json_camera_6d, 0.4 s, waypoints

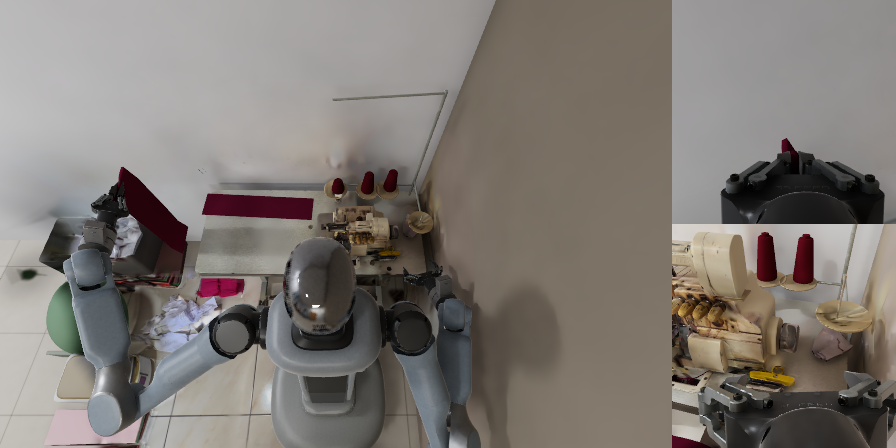R 306 152 1286, -20 -43 88, 97 -23 11, 103. L -664 -122 1031, -11 -79 60, 90 17 39, 10. Camera 1378, 1 -48 -88
{"right": {"position": [0.306, 0.152, 1.286], "rotation": [-0.159, -0.875, -0.458, 0.967, -0.232, 0.109], "gripper": 0.103}, "left": {"position": [-0.664, -0.122, 1.031], "rotation": [0.414, -0.586, -0.697, 0.904, 0.170, 0.393], "gripper": 0.010}}

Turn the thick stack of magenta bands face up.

{"right": {"position": [0.306, 0.152, 1.286], "rotation": [-0.159, -0.875, -0.458, 0.967, -0.232, 0.109], "gripper": 0.103}, "left": {"position": [-0.644, -0.113, 1.051], "rotation": [0.412, -0.586, -0.698, 0.904, 0.168, 0.393], "gripper": 0.000}}
